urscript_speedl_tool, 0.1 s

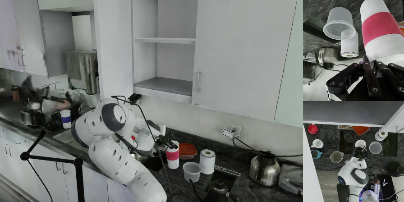R 145 689 1197, 72 62 31, -38 -2 92, 10. Camera 887, 0 31 95, 100 0 0

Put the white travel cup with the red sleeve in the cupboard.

speedl(in_tool([0.000, 0.000, 0.000, 0.00, 0.00, 0.00]), a=5)
rq_move(255)
